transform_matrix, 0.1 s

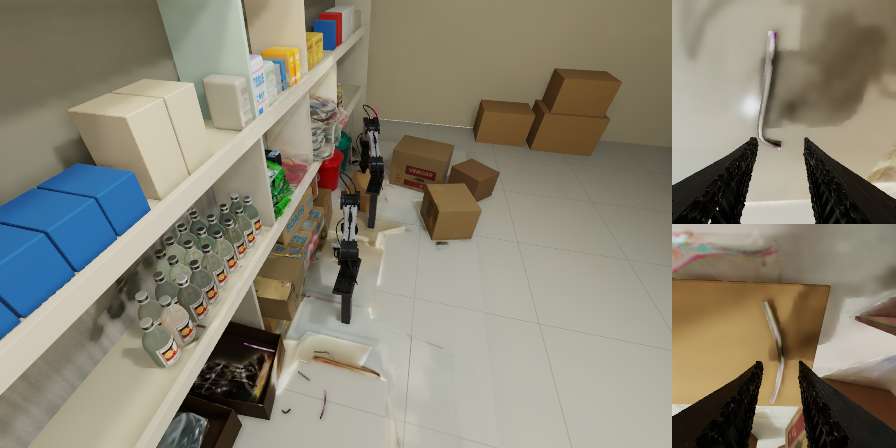R 138 -804 160, 0 0 -100, 1 -100 0, 40. L 75 -18 37, 1 -5 -100, 1 -100 5, 50. Camera -180 1265 1370, 19 -75 -64, -97 -25 0
right matrix: 1.000 0.011 -0.003 0.138 0.011 -1.000 -0.002 -0.804 -0.003 0.002 -1.000 0.160; gripper: 0.040
left matrix: 1.000 0.009 0.012 0.075 0.009 -0.999 -0.045 -0.018 0.012 0.046 -0.999 0.037; gripper: 0.050

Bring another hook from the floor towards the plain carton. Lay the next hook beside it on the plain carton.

right matrix: 1.000 0.001 0.016 0.145 0.002 -0.998 -0.055 -0.804 0.016 0.055 -0.998 0.213; gripper: 0.041
left matrix: 1.000 0.027 0.007 0.077 0.027 -0.998 -0.061 -0.008 0.005 0.062 -0.998 0.086; gripper: 0.051
